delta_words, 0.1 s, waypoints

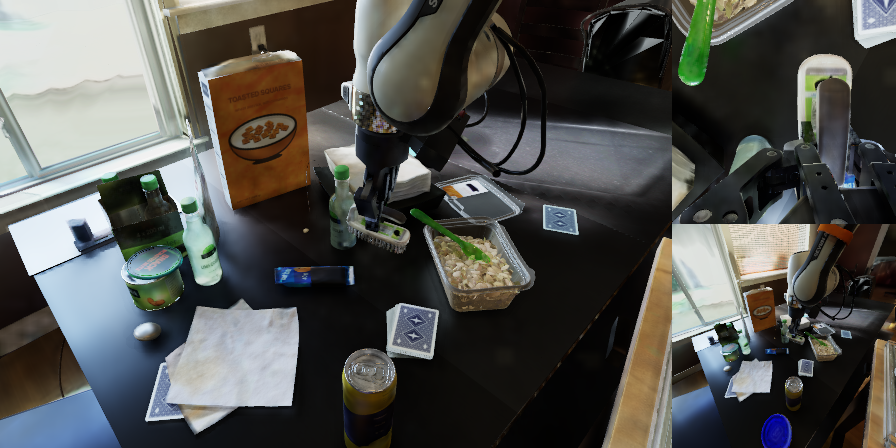R 51 409 548, -4 100 3, -42 1 -91, 19. Camera 538, -2 61 80, 100 3 0

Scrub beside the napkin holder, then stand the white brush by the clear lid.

R down 13 away 38 cw 14 tipleft 1 close 19
